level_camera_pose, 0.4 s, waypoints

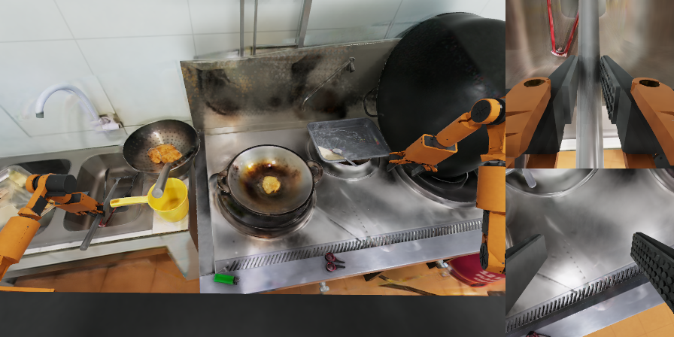R 512 615 486, 6 96 26, 97 0 -24, 71. L -574 875 444, -2 97 23, 99 -1 15, 18. Base. Camera 858, 3 79 62, 100 -4 0
R628654372506596526597500476071 L357719361498597523599499515018 B500500500

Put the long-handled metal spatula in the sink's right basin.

R628654372506596526597500476073 L356725362497597523599499515000 B500500502
